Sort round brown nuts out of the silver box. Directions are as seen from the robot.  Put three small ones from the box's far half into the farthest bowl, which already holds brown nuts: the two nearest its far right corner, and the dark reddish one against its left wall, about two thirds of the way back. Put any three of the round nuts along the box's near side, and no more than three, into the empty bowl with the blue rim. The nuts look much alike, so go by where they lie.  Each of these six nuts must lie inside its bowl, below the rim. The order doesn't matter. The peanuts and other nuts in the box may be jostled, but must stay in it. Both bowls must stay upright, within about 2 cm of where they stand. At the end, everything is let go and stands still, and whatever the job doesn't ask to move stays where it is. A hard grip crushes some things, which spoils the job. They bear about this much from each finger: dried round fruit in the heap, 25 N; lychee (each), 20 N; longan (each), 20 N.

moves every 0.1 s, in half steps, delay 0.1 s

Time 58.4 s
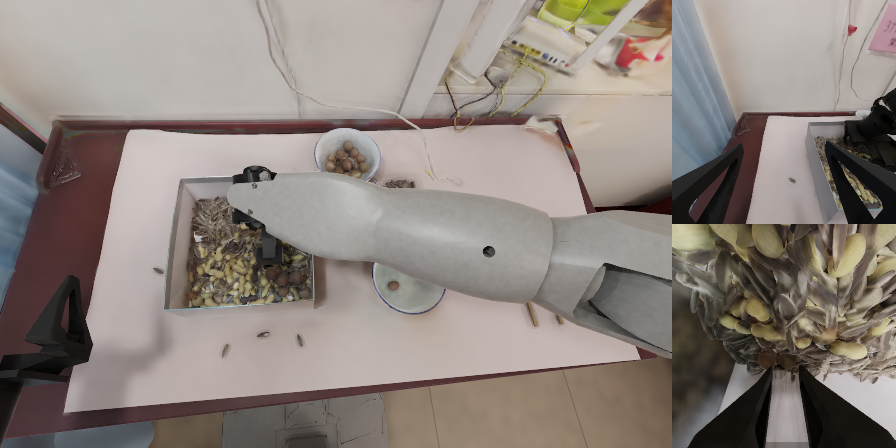C567 R483642317497592539400500492029e584567259 L426590267493514599600500507089e453587107

R500516497
R501516496
R504522495
R504526493
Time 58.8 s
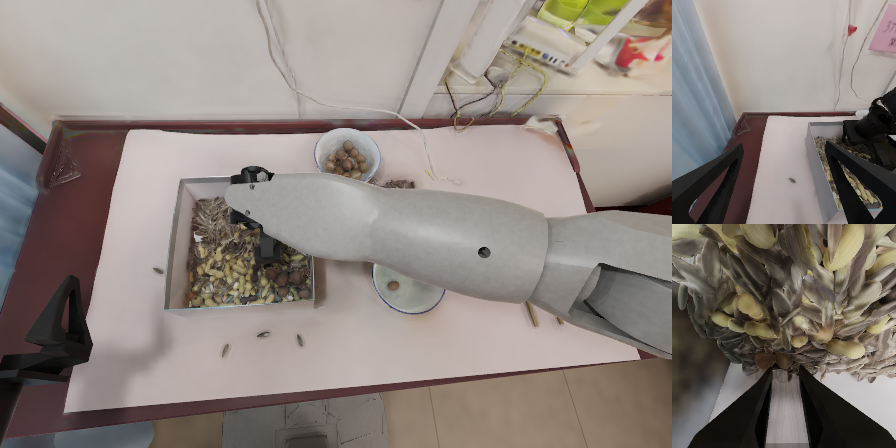C567 R481642318496592540400499491029e583568259 L426590267493514599600500507089e453587107

R505524491
R508524491
R505520494
R503512497
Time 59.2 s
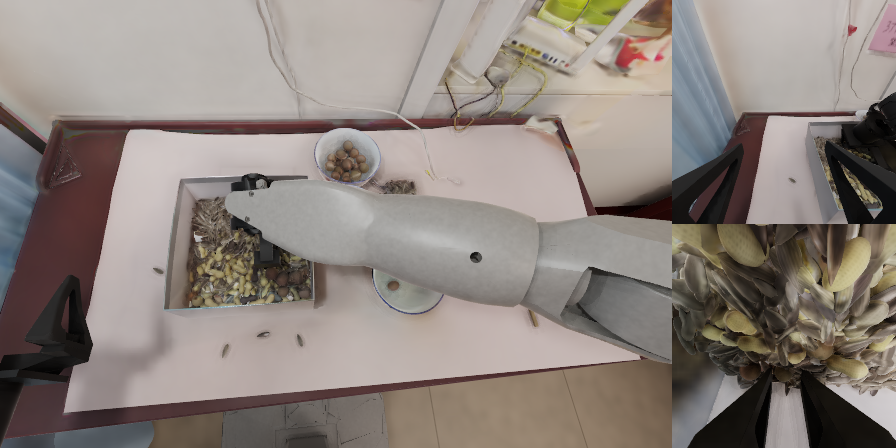C567 R481645317496592539400499492029e582569259 L426590267493514599600500507089e453587107

R504510495500502497495e498512490
R502510494498502499495e498512490
R504510493498500499494
R502508494498500499494
